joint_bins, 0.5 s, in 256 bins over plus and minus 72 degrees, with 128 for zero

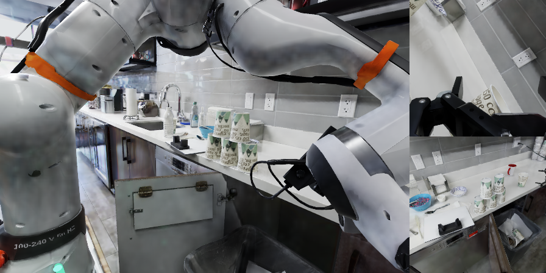R joints -5 40 -48 -119 114 70 -19, 576 -259 145, 81 59 0, 33 -45 83, 88. Camera 4 -441 297, 63 75 -21, 77 -64 3

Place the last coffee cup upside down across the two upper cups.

116 136 133 145 128 129 184 255
